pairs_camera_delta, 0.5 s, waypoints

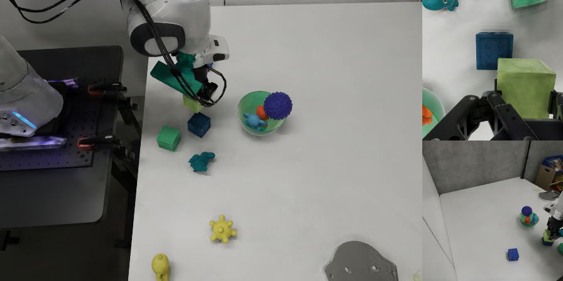R -47 -131 821, -1 47 88, -83 -50 26, 48. Camera 789, 0 -46 -89

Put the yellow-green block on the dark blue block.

position x=+14 y=+48 z=+5 rotation rx=+0.5 ry=+1.6 rz=-0.6 grip=-40
